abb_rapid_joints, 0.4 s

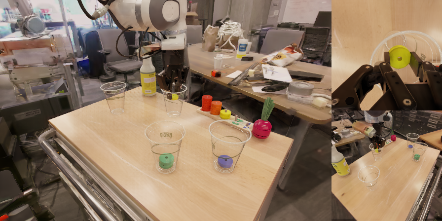R joints 10 34 -4 -93 2 129 100, 687 76 85, 0 -1 -100, 100 -8 0, 36. Camera 216 -332 355, 64 61 -47, 68 -73 -2
MoveAbsJ [9.5,33.9,-3.7,-93.1,1.9,128.5,100.2], vmax, fine, tool0;
g_MoveTo 35.9;

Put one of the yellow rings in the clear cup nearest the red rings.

MoveAbsJ [9.1,34.9,-3.4,-92.1,2.6,128.4,99.7], vmax, fine, tool0;
g_MoveTo 51.0;
